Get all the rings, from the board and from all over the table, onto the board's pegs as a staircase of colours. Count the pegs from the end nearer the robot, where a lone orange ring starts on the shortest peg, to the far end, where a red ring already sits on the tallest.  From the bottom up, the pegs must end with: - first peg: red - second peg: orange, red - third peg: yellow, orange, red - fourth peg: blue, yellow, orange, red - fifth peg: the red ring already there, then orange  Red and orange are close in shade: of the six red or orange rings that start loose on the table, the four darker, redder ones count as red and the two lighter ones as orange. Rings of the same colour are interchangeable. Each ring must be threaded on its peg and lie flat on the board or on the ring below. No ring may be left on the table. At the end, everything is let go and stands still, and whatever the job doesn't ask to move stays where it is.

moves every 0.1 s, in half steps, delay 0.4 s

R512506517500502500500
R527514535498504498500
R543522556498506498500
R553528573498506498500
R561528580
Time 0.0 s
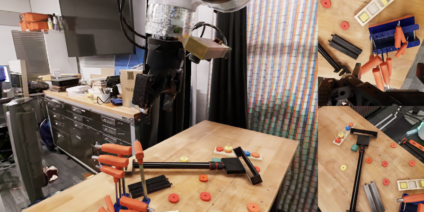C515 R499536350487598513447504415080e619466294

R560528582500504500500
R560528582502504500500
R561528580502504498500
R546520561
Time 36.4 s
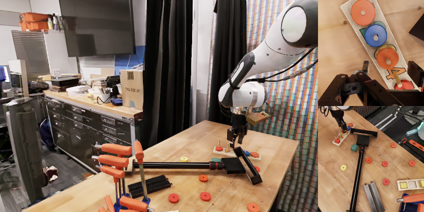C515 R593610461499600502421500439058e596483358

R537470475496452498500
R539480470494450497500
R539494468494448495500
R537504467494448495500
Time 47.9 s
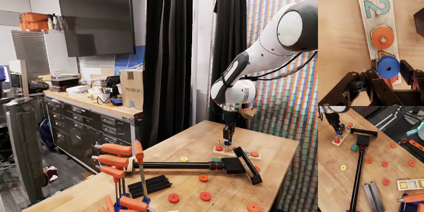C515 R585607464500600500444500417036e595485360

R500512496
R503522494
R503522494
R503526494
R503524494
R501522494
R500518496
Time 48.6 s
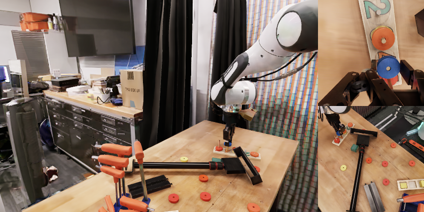C515 R585609464500600500444500417036e595486361

R500518496
R502518496
R503518494
R503514494
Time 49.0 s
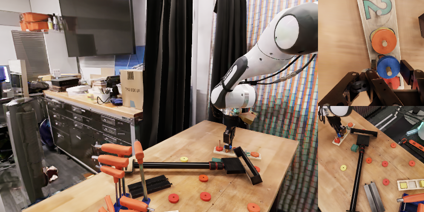C515 R585613464501600500444500417036e594487362

R500510496
R500504496
hold
hold
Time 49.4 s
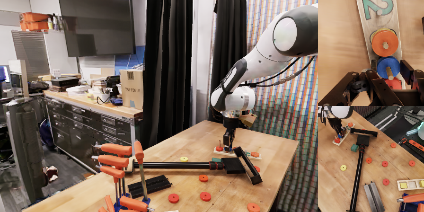C515 R585615464500600500444500417036e594488363

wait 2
R500500498500500502522
R500500498500500502522
R500498498500500500522
R500498498500500500516
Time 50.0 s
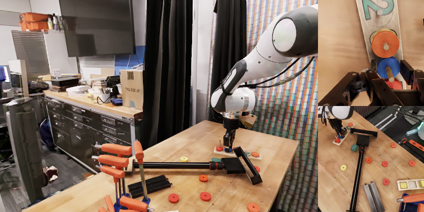C515 R585616463501600500444500417036e594488363

R498476498500500500507
R500454498
R507414495500496500500
R515380489498490500500
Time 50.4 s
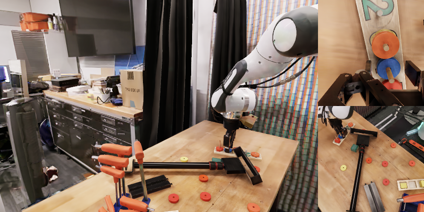C515 R585616463500600500444500417054e594488363

R545388474498482498500
R570408465496478496500
R589436452496474496500
R598468445494472495500
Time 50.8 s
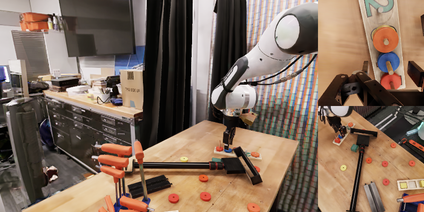C515 R585611464499600501445500416058e595486361

R600490443494472495500
R598500443494470495500
R571500457496478496500
R558520465498478496500
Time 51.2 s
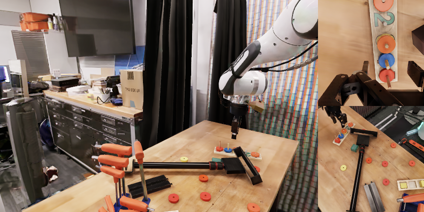C515 R593597462498600502455501411058e600479354

R549538471500478496500
R549552475500478496500
R540544480500484496500
R527544491500490496500
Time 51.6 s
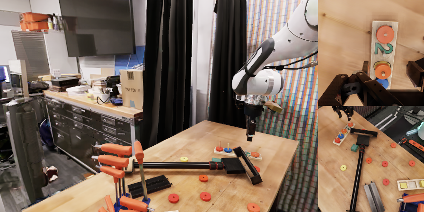C515 R606598456498600500466499406058e604477351

R512542499500494496500
R504542504
R501540506
R503536508500496498500
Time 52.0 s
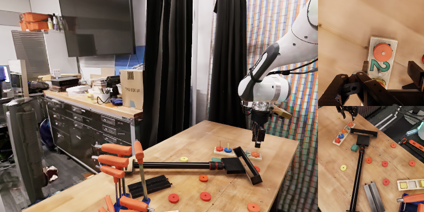C515 R612605451499600500475500403058e606477351

R503526508
R503522508
R503520506
R503520506
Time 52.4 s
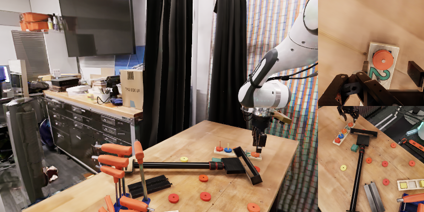C515 R613610451500600500478500403058e606478354

R501522506
R501518506
R501514506
R501508508
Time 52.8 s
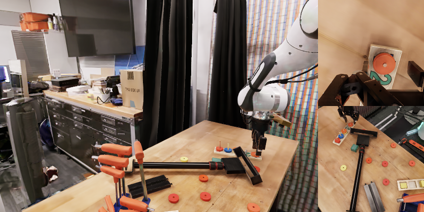C515 R613613451500600500479500402058e605480355

R501504508
R501504508
R501504508
R501504506
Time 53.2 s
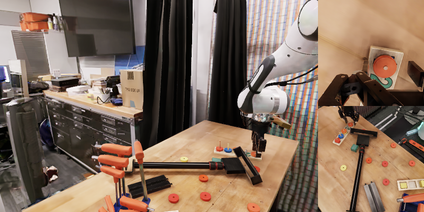C515 R613616451500600500479500402058e605481356

R501502506
R501502506
R499500506
R499500506
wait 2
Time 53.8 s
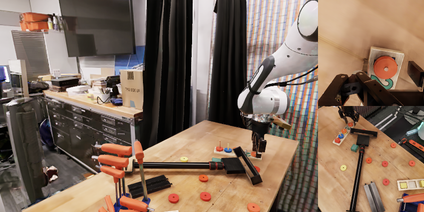C515 R614616451500600500479500402058e605481357

hold
hold
hold
hold
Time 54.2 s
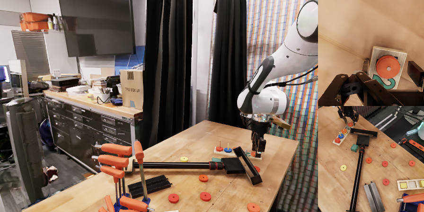C515 R613616452500600500479501402058e605481357

R500498496
R500498496498500500460
R498498496498500500460
R498498496498500500460
R498498496498500500460
R500498498500500500464
R500498498500500500465
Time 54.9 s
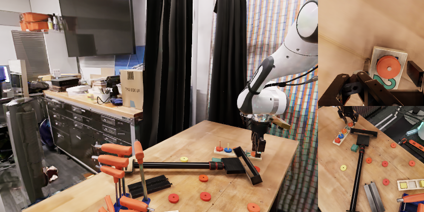C515 R614616452500600500479501402051e605481357

R500498498500500500465
R500498498500500500465
hold
hold
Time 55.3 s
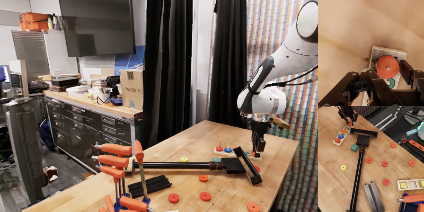C515 R613616452500600500479500402036e605481357

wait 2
R499486494
R499474490
R499460490
R499450492
R482444500500496500490
R467442511500492498490
R460464518500490498490
R460486520500492496490
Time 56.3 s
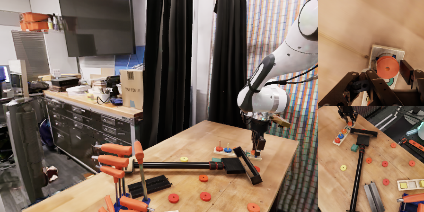C515 R613614452500600500479500402036e605480356

R470504517500494496490
R480514516498496496490
R488518517
R494516516
